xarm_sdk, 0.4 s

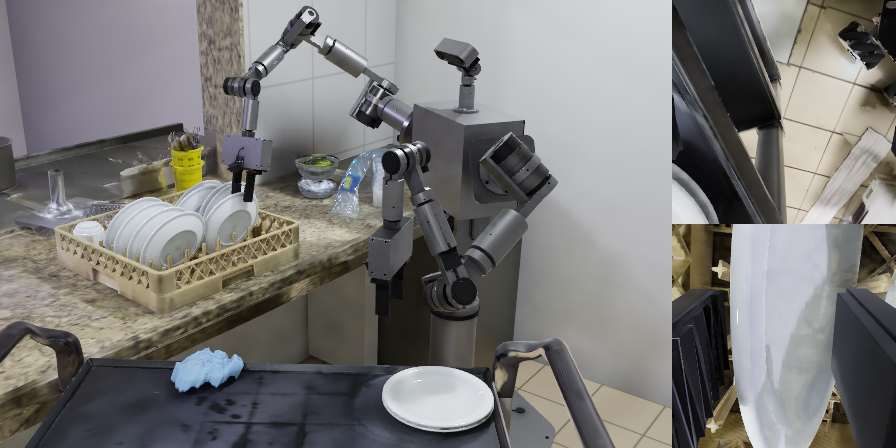R 494 -226 197, 19 18 -96, 56 -83 -5, 35. L 345 446 160, 0 -1 -100, -69 -73 1, 72. Camera 928 1741 844, -32 -88 -34, -94 34 0
right.set_servo_cartesian([494.5, -226.0, 196.8, -177.1, -15.0, 33.1])
right.set_gripper_position(418)
left.set_servo_cartesian([344.9, 445.8, 160.0, 179.3, -0.4, -43.3])
left.set_gripper_position(850)

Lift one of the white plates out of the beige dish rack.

right.set_servo_cartesian([496.5, -224.1, 184.4, -177.1, -15.1, 32.9])
right.set_gripper_position(409)
left.set_servo_cartesian([345.5, 443.7, 161.1, 179.3, -0.5, -43.4])
